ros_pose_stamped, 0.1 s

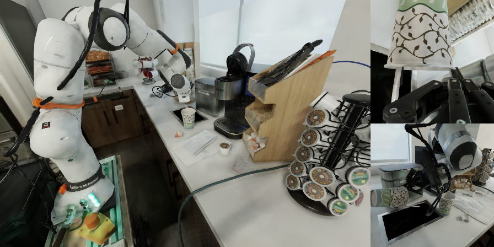R 637 382 158, 50 74 -46, 73 -8 67, 1. Camera 203 -551 483, 34 81 -49, 90 -43 -8
pose: {position: {x: 0.6372, y: 0.3819, z: 0.1584}, orientation: {x: -0.518, y: -0.679, z: -0.520, w: 0.030}}
gripper: {position: 0.0010}

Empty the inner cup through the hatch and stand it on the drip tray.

pose: {position: {x: 0.6399, y: 0.3814, z: 0.1381}, orientation: {x: -0.626, y: -0.587, z: -0.502, w: 0.107}}
gripper: {position: 0.0001}
